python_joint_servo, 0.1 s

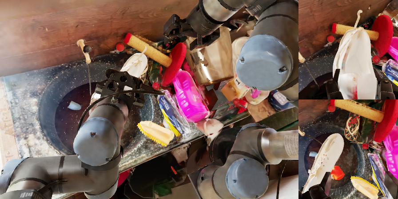R joints -59 -69 -106 -80 85 53, 424 -222 537, 27 6 -96, -38 -91 -16, 80. L joints -109 -81 -140 4 73 13, 399 -57 425, 63 -52 -58, -65 -76 -3, 49. Camera 105 131 982, 35 -37 -86, -42 -88 21
right.servo_j([-1.024, -1.202, -1.855, -1.388, 1.488, 0.930])
right.gripper.move(0.080)
left.servo_j([-1.906, -1.413, -2.437, 0.066, 1.281, 0.234])
left.gripper.move(0.049)

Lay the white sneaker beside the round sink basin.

right.servo_j([-1.116, -1.098, -1.903, -1.374, 1.459, 0.664])
left.gripper.move(0.009)
